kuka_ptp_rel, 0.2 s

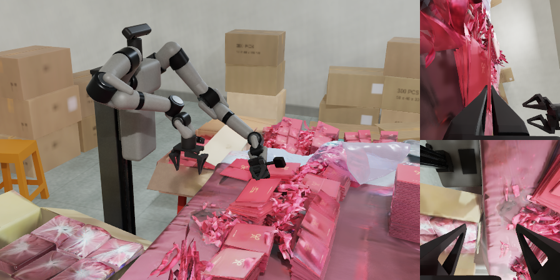R joints -53 74 -75 -141 -7 59 -56, 300 -187 160, -1 -2 -100, 100 -2 -1, 89. L joints -33 10 -36 -45 67 36 -53, 532 -37 92, 24 -96 -11, -32 -19 93, 7. Camera 945 -1637 856, -34 88 -34, 93 36 0

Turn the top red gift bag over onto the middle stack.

L: PTP_REL {A1 -0.25, A2 -1.62, A3 1.28, A4 2.71, A5 -2.42, A6 -0.26, A7 -1.61}
L: GRIP(0.0)
